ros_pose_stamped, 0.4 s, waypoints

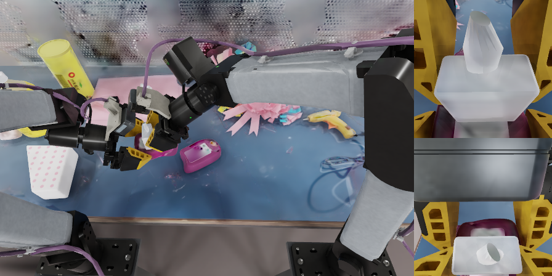R 229 145 151, -14 77 -62, 98 19 1, 41. L 228 162 116, 16 -88 -44, -98 -19 2, 68. Camera -77 3 562, 59 3 -81, 2 -100 -2
right_pose: {position: {x: 0.2287, y: 0.1445, z: 0.1509}, orientation: {x: -0.572, y: -0.695, z: -0.280, w: 0.334}}
right_gripper: {position: 0.0409}
left_pose: {position: {x: 0.2283, y: 0.1624, z: 0.1156}, orientation: {x: 0.657, y: -0.538, z: 0.402, w: 0.344}}
left_gripper: {position: 0.0682}

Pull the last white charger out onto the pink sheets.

right_pose: {position: {x: 0.2589, y: 0.1321, z: 0.1935}, orientation: {x: -0.608, y: -0.669, z: -0.300, w: 0.305}}
right_gripper: {position: 0.0000}
left_pose: {position: {x: 0.2282, y: 0.1653, z: 0.1098}, orientation: {x: 0.664, y: -0.543, z: 0.393, w: 0.332}}
left_gripper: {position: 0.0273}
